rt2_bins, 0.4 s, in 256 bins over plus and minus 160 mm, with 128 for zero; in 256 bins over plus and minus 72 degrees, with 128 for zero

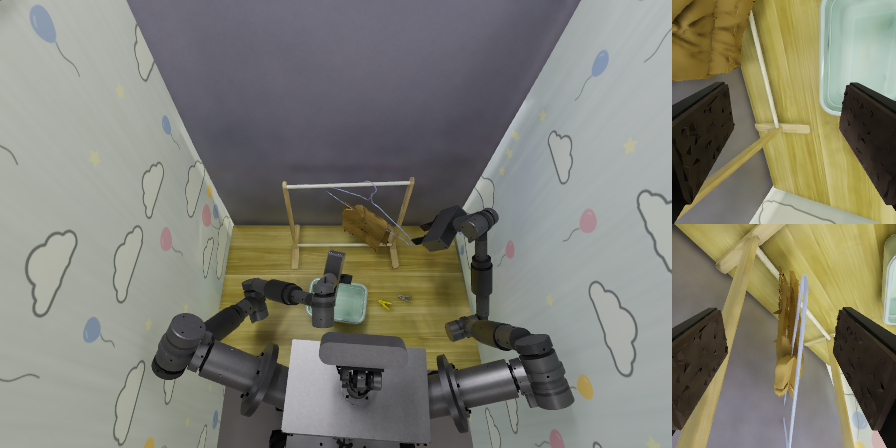R 489 -215 301, 26 44 -86, -87 49 -1, 55. L 319 65 325, 51 -9 -86, -84 15 -52, 55. Camera -153 48 1424, 51 2 -86, 6 -100 1

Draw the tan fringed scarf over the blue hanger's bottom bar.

1 128 128 128 128 128 128 78 128 128 128 128 128 128 75
